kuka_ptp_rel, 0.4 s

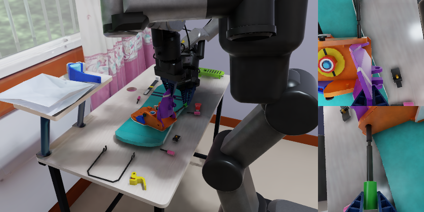R joints -34 -62 66 -80 50 -54 15, 231 -148 41, -21 74 -64, 84 -21 -51, 15. L joints -86 41 -86 -119 -102 -66 -84, 247 9 158, -3 -17 -99, -97 24 -1, 5. Camera -64 816 601, 35 -79 -50, -91 -41 0

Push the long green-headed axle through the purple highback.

R: PTP_REL {A1 -0.54, A2 0.53, A3 0.30, A4 -0.22, A5 0.40, A6 0.48, A7 0.92}
R: GRIP(0.0)
L: GRIP(2.2)
